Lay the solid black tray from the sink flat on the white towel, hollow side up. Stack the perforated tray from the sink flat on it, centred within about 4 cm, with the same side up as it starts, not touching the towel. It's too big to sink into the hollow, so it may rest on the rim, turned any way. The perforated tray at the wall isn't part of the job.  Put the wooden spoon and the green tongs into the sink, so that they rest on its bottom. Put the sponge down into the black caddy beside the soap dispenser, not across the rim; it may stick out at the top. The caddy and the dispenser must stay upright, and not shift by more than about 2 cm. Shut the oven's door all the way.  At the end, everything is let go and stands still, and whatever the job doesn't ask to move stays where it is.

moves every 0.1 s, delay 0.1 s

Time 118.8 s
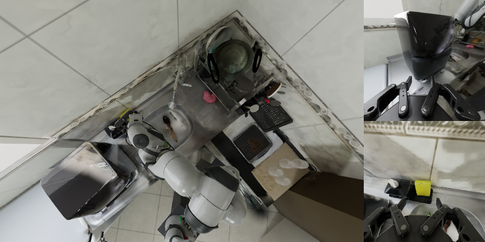C581 R418747289459582540570500571090e524637206 L382738131490548587599500512060e501683036

L501498501
L501498501
L501498501
L501498501
L501498502
L500498502
L500498501
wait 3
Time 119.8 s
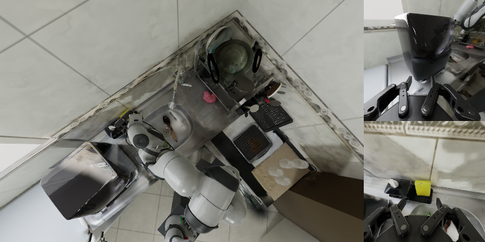C581 R418747289459582540570500571090e524637206 L383737131490547588599500512060e501684036

hold
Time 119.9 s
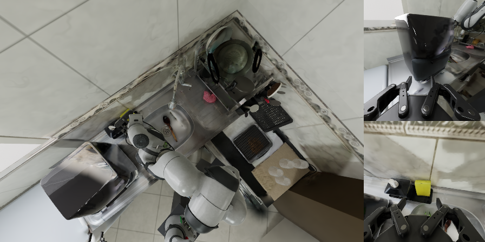C581 R418747289459582540570500571090e524637206 L383737131489547588599500512060e501684036

done
